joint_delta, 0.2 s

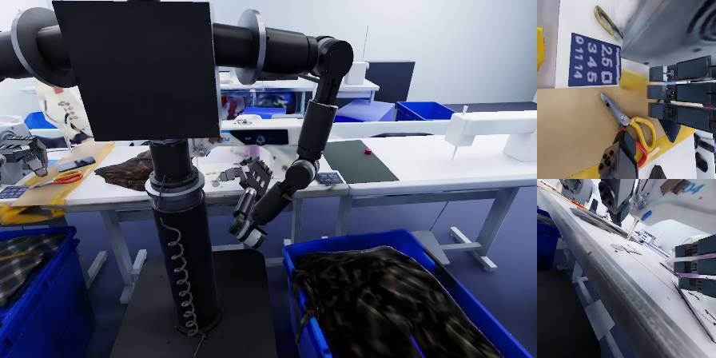R joints 87 -96 -133 -26 73 -104 14, 234 -150 49, 43 74 -51, -69 64 34, 114, tips -110 -43 143, -160 -172 130, -135 -194 129, -110 -214 116. L joints -106 -18 32 89 67 -113 20, 335 622 61, 7 -6 -100, 80 60 2, 48, tips -112 63 133, -112 117 132, -88 135 131, -65 157 125. Camera -812 -185 621, 87 -10 -49, -11 -99 0

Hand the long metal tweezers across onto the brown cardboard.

R480506497486497495496499t500500500i500500500m500500500r500500500 L504494498495498497501499i500500500m500500500r500500500
